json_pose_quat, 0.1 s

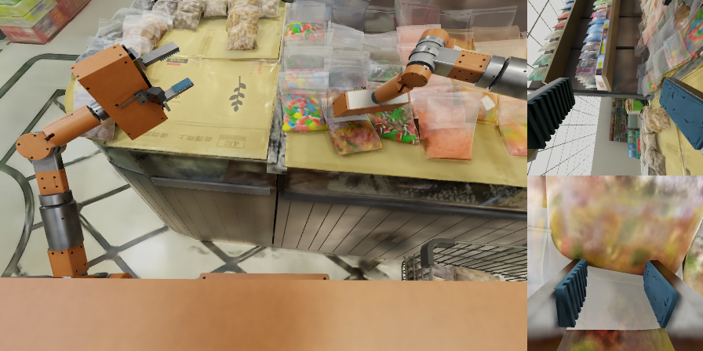R 622 -253 38, 54 9 -84, 17 -99 0, 41. L 512 174 263, 62 -78 10, 6 -8 -99, 73. Base. Camera 63 0 575, 53 0 -85, 1 -100 0
{"right": {"position": [0.622, -0.253, 0.038], "rotation": [0.021, -0.955, -0.080, -0.285], "gripper": 0.041}, "left": {"position": [0.512, 0.174, 0.263], "rotation": [0.244, -0.221, 0.632, -0.702], "gripper": 0.073}, "base": [0.000, 0.000, 0.000]}

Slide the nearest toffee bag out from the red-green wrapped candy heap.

{"right": {"position": [0.611, -0.254, 0.037], "rotation": [0.023, -0.957, -0.079, -0.280], "gripper": 0.040}, "left": {"position": [0.512, 0.175, 0.263], "rotation": [0.245, -0.220, 0.631, -0.702], "gripper": 0.072}}
